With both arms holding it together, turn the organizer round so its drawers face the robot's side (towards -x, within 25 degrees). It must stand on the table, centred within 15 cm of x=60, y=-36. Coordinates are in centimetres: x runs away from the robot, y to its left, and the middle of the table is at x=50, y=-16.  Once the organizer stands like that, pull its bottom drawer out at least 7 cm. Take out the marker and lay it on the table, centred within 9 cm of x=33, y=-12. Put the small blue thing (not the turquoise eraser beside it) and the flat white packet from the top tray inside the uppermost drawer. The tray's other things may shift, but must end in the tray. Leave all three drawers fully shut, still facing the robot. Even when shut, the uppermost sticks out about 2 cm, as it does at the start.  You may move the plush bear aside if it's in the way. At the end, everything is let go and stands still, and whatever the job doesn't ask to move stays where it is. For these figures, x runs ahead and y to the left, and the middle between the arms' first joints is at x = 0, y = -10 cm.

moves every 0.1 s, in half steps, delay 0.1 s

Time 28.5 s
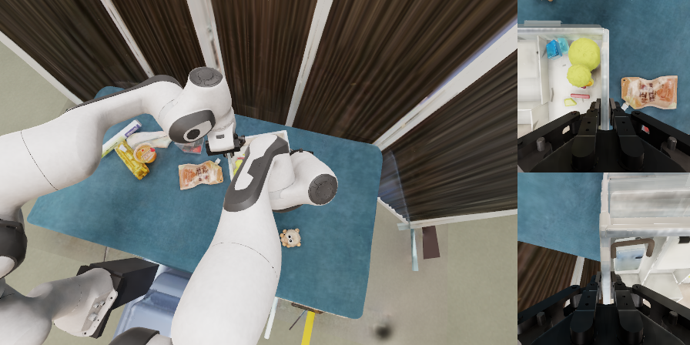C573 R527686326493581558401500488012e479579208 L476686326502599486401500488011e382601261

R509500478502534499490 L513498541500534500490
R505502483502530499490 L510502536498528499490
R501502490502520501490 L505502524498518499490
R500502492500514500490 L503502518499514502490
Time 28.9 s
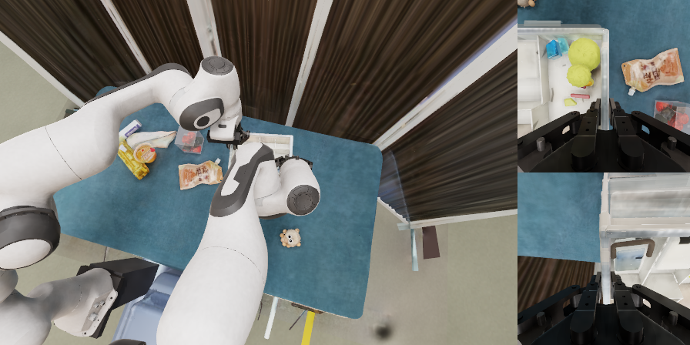C573 R529687322507581558401501511012e477578206 L478686333499599486401500510011e387610266

R500500500500500500490 L500500500500500500490
R500500500500500500490 L500500500500500500490
L499500496
hold
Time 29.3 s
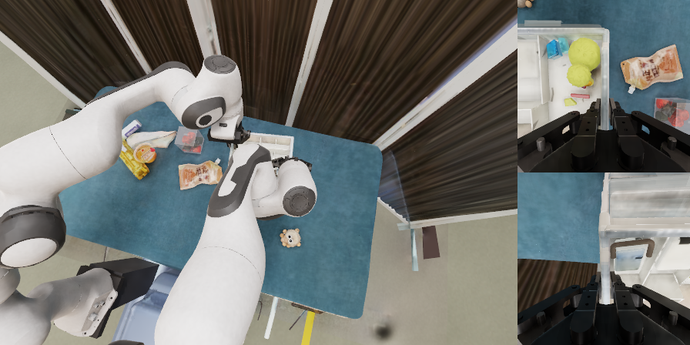C573 R529687321508581558401501513011e476578206 L479686333498599487401499512011e388611266

hold
hold
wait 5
R500494500 L500494500
R500488500 L500488500
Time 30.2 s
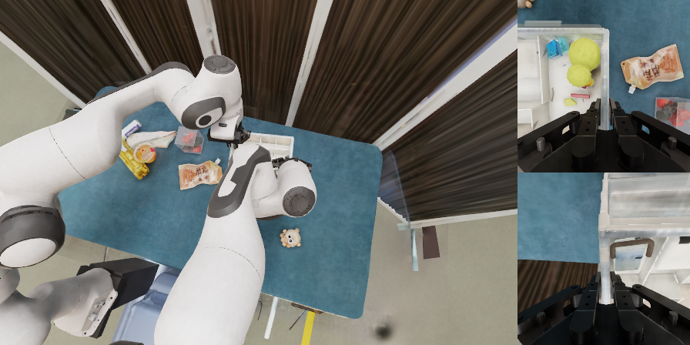C573 R529687321508581558401500514011e476578206 L479686333498599486401500513011e388611266

R500490500 L499492502
R501494502500502500490 L501494504500502500490
R501500502 L501498504
R501502502 L501502504
